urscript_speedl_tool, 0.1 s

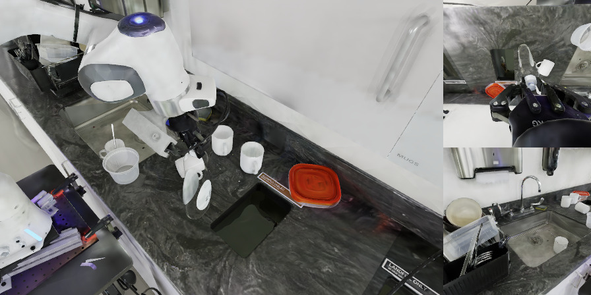R -63 510 499, 18 97 15, -70 2 72, 30. Camera 924, 1 71 70, 100 -1 0

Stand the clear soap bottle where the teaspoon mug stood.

speedl(in_tool([0.005, -0.004, 0.011, -0.01, -0.02, 0.00]), a=5)
rq_move(254)
